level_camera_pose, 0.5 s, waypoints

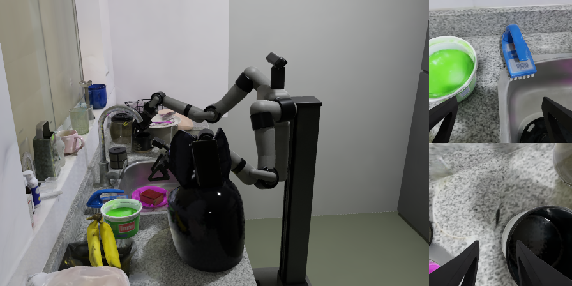R -411 707 2078, -56 82 14, 27 2 96, 36. L -231 650 1448, -83 55 -2, -3 0 100, 85. Base. Camera 821, 0 34 94, 100 0 0
R397677770444582514527502596036 L442663612417555498497500600085 B500500500

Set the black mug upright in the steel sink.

R396685773446582516530501596038 L442662612417555498497500600085
